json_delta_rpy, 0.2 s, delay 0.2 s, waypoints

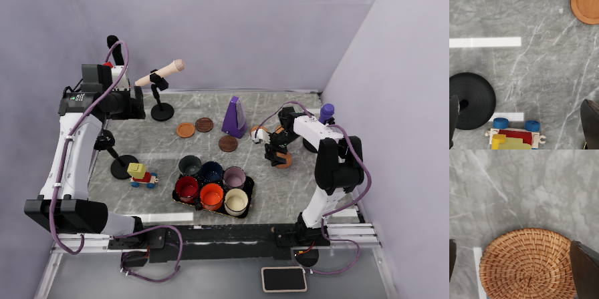R 325 -224 56, -3 44 -90, 100 -1 -4, 84. L 359 308 295, 69 0 -72, 0 -100 0, 88. Camera -124 7 858, 51 -3 -86, -2 -100 2

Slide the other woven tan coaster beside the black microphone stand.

{"right": {"position": {"x": 13.8, "y": 0.5, "z": -10.3}, "rotation": {"roll": 0.1, "pitch": -3.0, "yaw": -0.8}}, "left": {"position": {"x": 0.0, "y": 0.0, "z": 0.2}, "rotation": {"roll": -0.1, "pitch": 0.1, "yaw": 0.0}, "grip": 1.00}}
